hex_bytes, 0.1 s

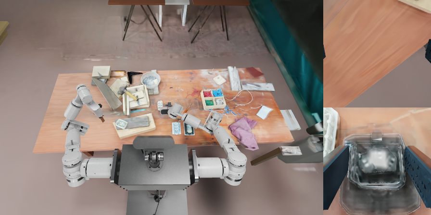R 76 1298 774, -5 72 69, 100 0 6, 50. L -451 1109 571, 2 100 -6, 75 -6 -66, 94. Camera 1336, 1 86 51, 100 -1 0

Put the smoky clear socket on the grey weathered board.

8317FE7CA800800800ED9800800800800800800000
